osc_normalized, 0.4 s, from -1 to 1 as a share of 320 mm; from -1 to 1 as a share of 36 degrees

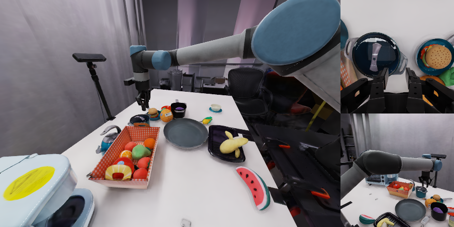R 850 -65 143, 0 0 -100, 3 -100 0, 32. Camera 532 434 427, 27 -82 -50, -95 -31 0

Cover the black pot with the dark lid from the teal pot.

[0.040, 0.112, 0.006, 0.009, 0.001, -0.219, 0.25]
